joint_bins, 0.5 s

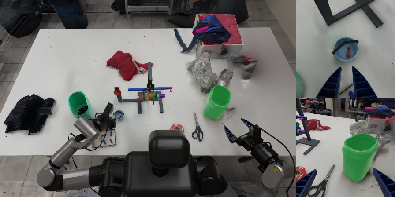R joints 34 -40 -86 -125 55 -77 55, 244 -418 245, 90 35 -28, 37 -93 2, 102. L joints 15 84 39 -141 -93 -69 -108, 349 274 105, 56 -26 -79, -43 -90 0, 20. Camera -125 43 1157, 51 0 -86, -1 -100 -1

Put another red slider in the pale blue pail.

128 128 128 128 128 128 128 255 147 121 138 140 145 122 176 50
